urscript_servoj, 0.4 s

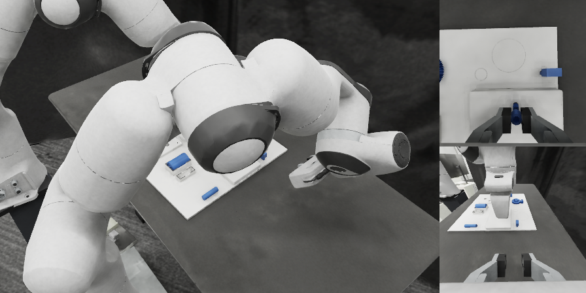R joints -39 31 25 -114 36 121 -88, 559 -299 133, -1 71 -70, 100 2 0, 20. L joints -27 37 -4 -111 5 148 9, 524 -79 52, 1 0 -100, 2 -100 0, 11. Camera -78 -716 922, 45 54 -71, 76 -64 0
servoj([-0.6863, 0.5378, 0.4329, -1.9960, 0.6345, 2.1196, -1.5313]) # right
rq_move(189) # right
servoj([-0.4782, 0.6473, -0.0764, -1.9365, 0.0907, 2.5896, 0.1489]) # left
rq_move(218) # left

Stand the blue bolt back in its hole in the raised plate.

servoj([-0.6891, 0.5377, 0.4354, -1.9976, 0.6328, 2.1218, -1.5301]) # right
rq_move(190) # right
servoj([-0.4787, 0.6605, -0.0757, -1.9341, 0.0914, 2.6015, 0.1475]) # left
rq_move(255) # left
